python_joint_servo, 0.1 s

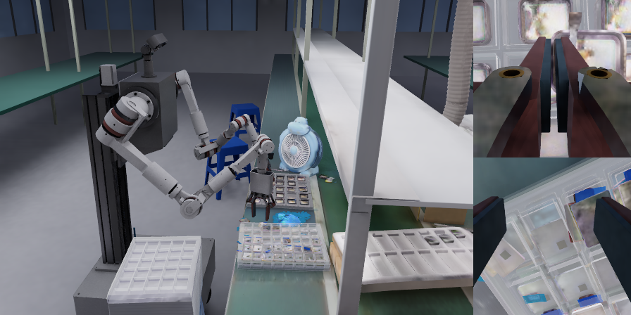R joints 141 -84 -104 -81 19 129 -52, 497 -256 64, -1 0 -100, 93 -36 -1, 51. L joints -110 -97 140 -108 8 110 -45, 532 136 65, 41 -2 -91, -4 -100 1, 2. Camera 559 -1774 866, -10 93 -34, 99 10 0
right.servo_j([2.457, -1.460, -1.816, -1.415, 0.335, 2.256, -0.907])
right.gripper.move(0.051)
left.servo_j([-1.912, -1.701, 2.446, -1.892, 0.135, 1.918, -0.789])
left.gripper.move(0.002)

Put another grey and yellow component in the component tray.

right.servo_j([2.407, -1.549, -1.775, -1.477, 0.232, 2.292, -0.641])
right.gripper.move(0.052)
left.servo_j([-1.996, -1.653, 2.349, -1.796, 0.054, 1.844, -0.749])
left.gripper.move(0.000)
